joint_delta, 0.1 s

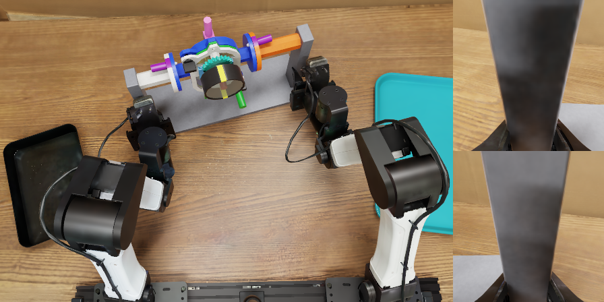R joints 13 124 50 59 -1 0, 518 -128 88, 94 24 -23, 24 -97 0, 26. L joints -10 111 27 67 -28 -7, 425 247 92, 92 29 -25, 30 -95 -1, 26. Camera 30 42 908, 33 2 -94, -2 -100 -2

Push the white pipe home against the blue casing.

R479512527488498499486 L478512530484504495486
